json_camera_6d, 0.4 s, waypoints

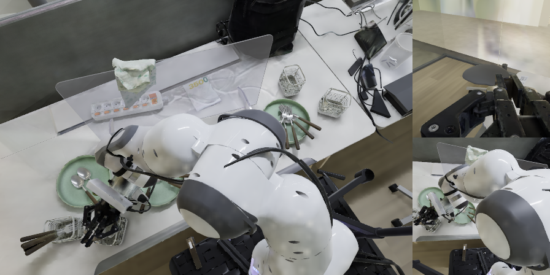R -352 306 773, -53 83 -16, -84 -50 20, 14. Camera 1039, 0 -38 -92
{"arm": {"position": [-0.352, 0.306, 0.773], "rotation": [-0.091, -0.241, -0.966, -0.840, -0.502, 0.204], "gripper": 0.014}}

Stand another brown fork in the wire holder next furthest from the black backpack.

{"arm": {"position": [-0.352, 0.306, 0.773], "rotation": [-0.091, -0.240, -0.966, -0.840, -0.502, 0.204], "gripper": 0.030}}
